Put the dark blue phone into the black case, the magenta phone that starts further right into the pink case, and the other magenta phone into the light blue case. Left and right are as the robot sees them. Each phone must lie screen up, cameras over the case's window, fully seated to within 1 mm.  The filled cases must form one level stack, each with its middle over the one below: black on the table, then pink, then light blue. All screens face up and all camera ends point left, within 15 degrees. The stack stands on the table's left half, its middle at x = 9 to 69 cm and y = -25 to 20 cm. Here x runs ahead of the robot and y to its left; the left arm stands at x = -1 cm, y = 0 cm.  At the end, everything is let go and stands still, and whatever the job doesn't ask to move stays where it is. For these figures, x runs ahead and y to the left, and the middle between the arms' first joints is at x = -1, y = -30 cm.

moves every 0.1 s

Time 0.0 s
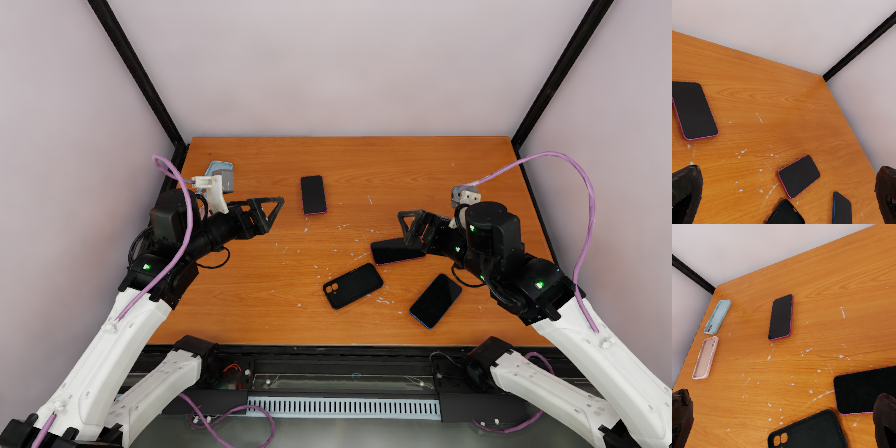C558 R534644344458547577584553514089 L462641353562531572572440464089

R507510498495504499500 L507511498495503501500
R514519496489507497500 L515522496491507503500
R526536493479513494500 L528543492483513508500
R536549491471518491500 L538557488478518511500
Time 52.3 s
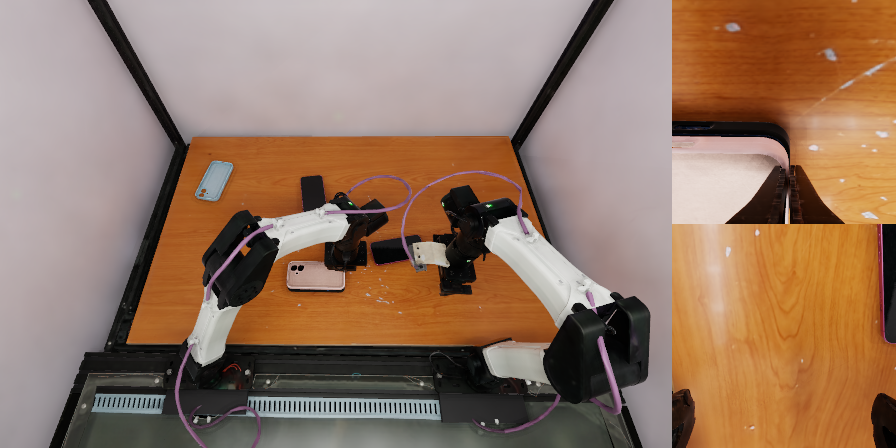C558 R555688329486599500502500600087 L501709344497600499600503497001

L500499500500500500514
L500499500500500500514
L500498500500500500512
L501499501
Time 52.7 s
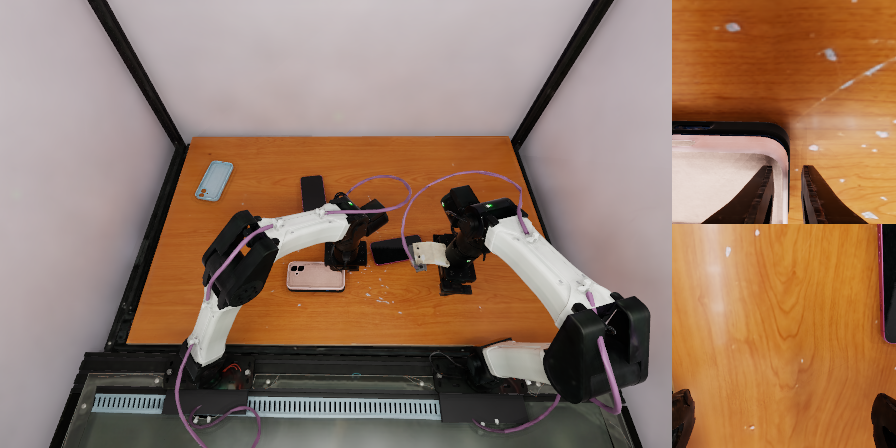C558 R555688329486599500502500600087 L501709344497600499600503497013

hold
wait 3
L501494501
L501490501
L500483500
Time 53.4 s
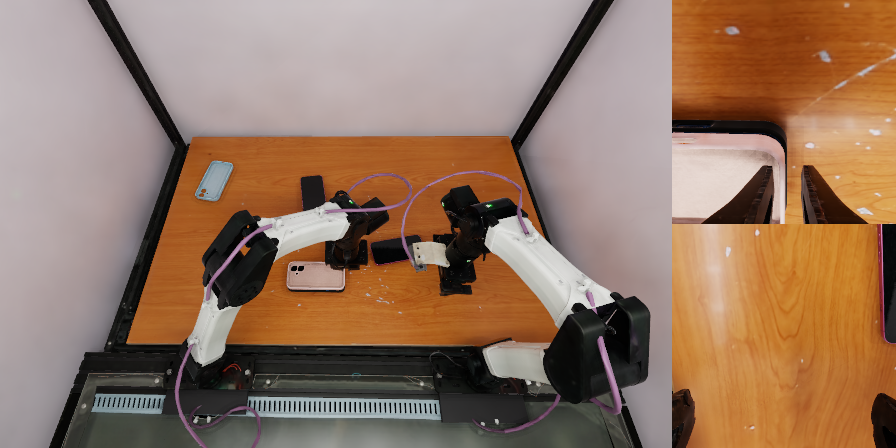C558 R555688329486599500502500600087 L502708344497600500600503497013

L499477499
R494506509500498499500 L486477509502500500500
R487511518500496498500 L473478519504501500500
R477520534500493496500 L453482535507502499512
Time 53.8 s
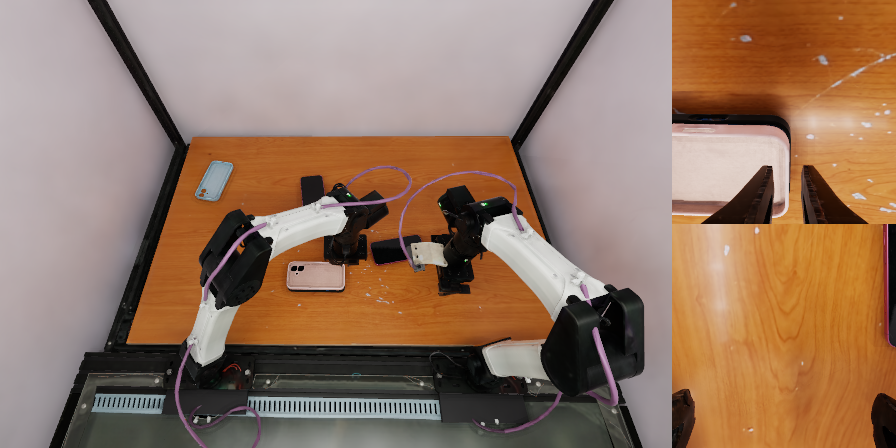C558 R554691330488599497500503600087 L500703346498600500600502497015

R466524548501490494500 L436486549509503500512
R460526560504489494500 L424492558511505501517
R458527564506488494500 L424496564514507501510
R463524559506490495500 L426498565515509501516
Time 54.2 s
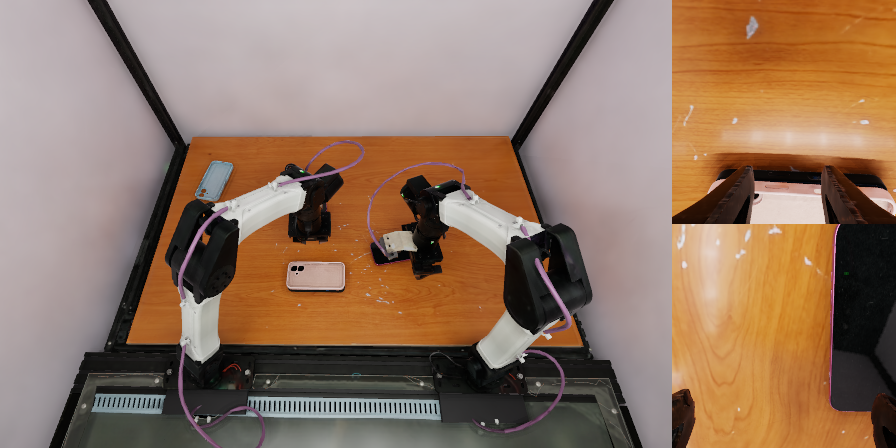C558 R543701345494600494488505599087 L477700363498600506600502500036

R468521552506491495500 L428497566516511501510
R475515540505492496500 L429495567516511500516
R480511530504493497500 L429495567517511500510
R488505518503494498500 L429495567517511501516
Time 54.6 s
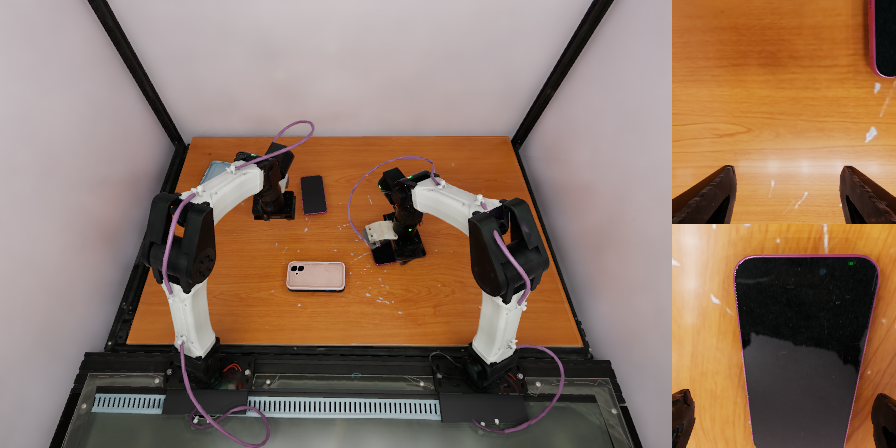C558 R536707357499600497483503598087 L454700381499599517600501497054

R492501510503496499500 L431495568517512500510
R495498505502497499500 L433496571516512500516
R495497504502498500500 L434499574516512500510
R495497503 L433503572515511500515
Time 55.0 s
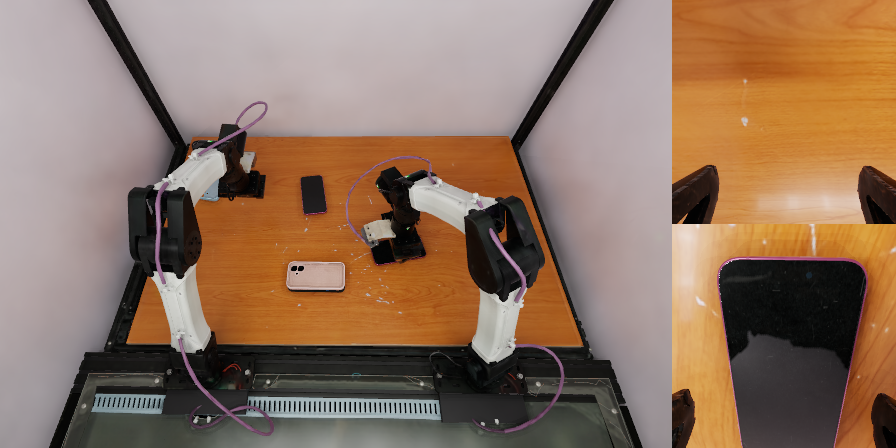C558 R536707358499600498481502598087 L431698401500596529600502493073

R495497503 L434503570514511499510
R495498503 L437504567514511499513
R497498503 L439506564514511499507
R499499502 L449514552512510499506
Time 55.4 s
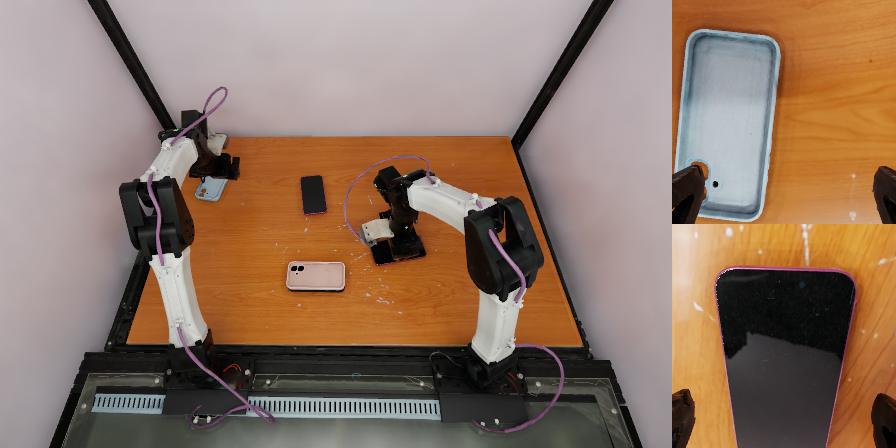C558 R534707359499600499480501598087 L409699420503591541599502489087

L458520544510509499500
L471521533507508499500
L480518528507507499500
L490510518505506499500
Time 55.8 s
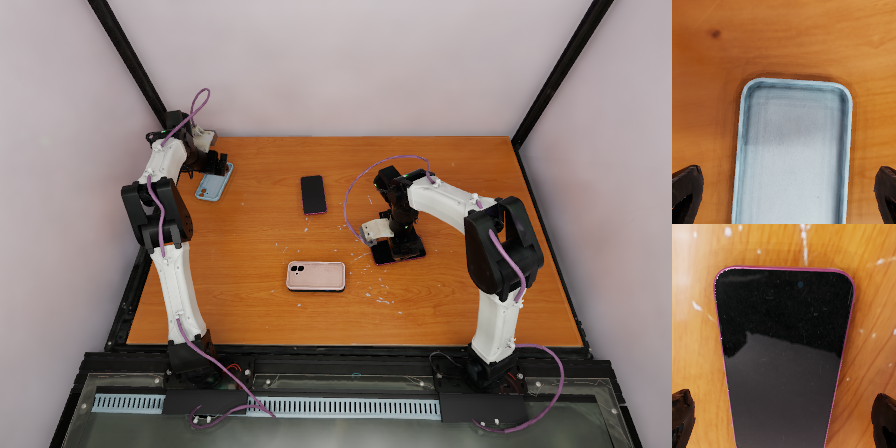C558 R534707359499600499480501598087 L399705430505589545599502485088

L495505510504505499500
L497501507503504499500
L497501505503503499500
L497502505503502500500
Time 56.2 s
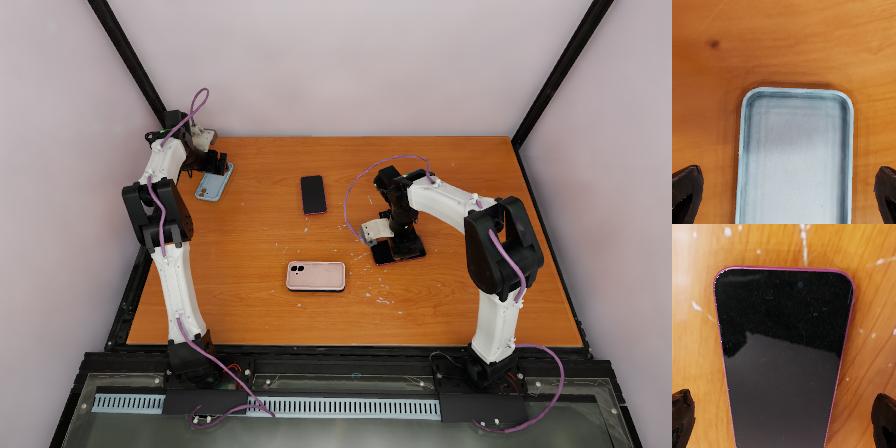C558 R534707359499600499480501598087 L399705431507589546599501483088

L496504504
L496504504
L497504504
L498505503
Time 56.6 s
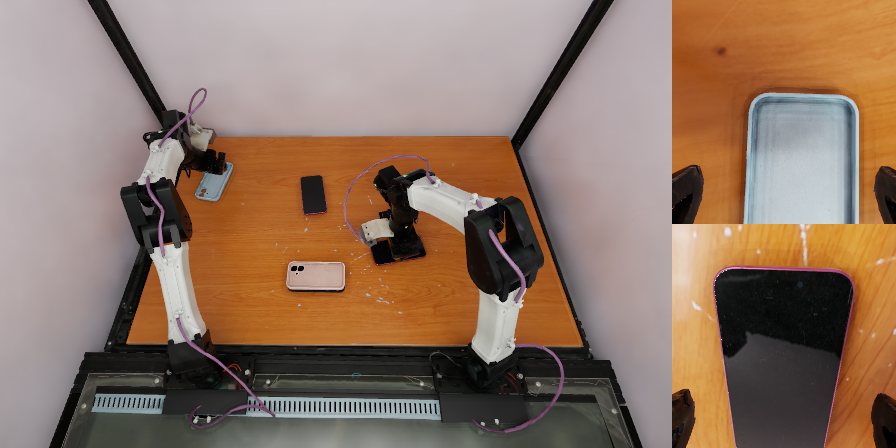C558 R534707359499600499480501598087 L398705432507587548598502482088

L500506501
L502505500
L501503499
L501501499
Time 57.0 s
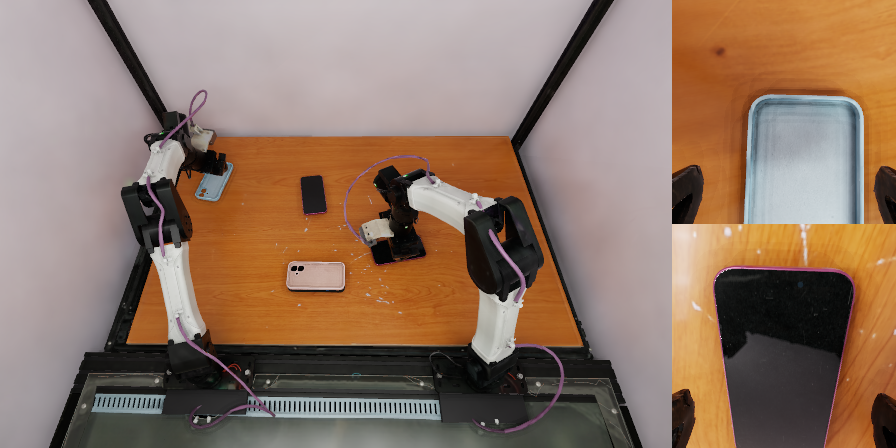C558 R534707359499600499480501598087 L398706432507587548598502482088

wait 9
R497505499
R495509498
R494512497
R493513495
R494512493
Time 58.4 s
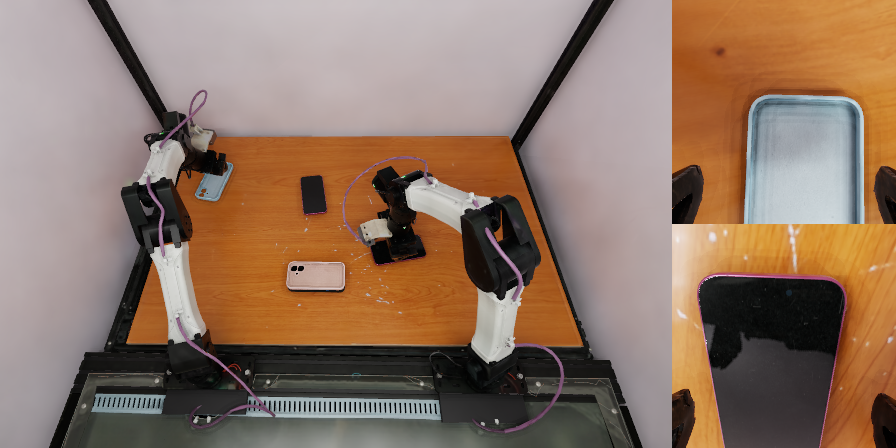C558 R533708360498600501479499598087 L398706432507587548598502482088

R496512492
R499513491
R500513491
R500513491
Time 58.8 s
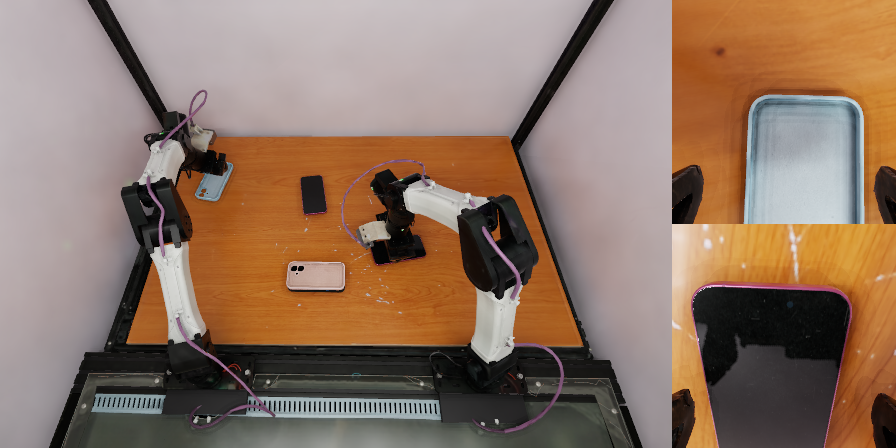C558 R533711360499600500479499598087 L398706432507587548598502482088

R500513492
R500512492
R500511491
R500509491
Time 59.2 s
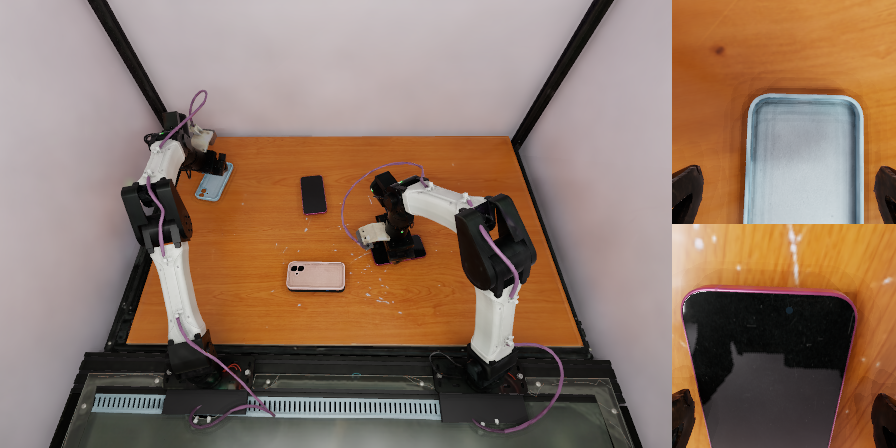C558 R533712360498600501479499598087 L398706432507587548598502482088

R500507491
R500506491498500498500
R500506491497500498500
R500505492
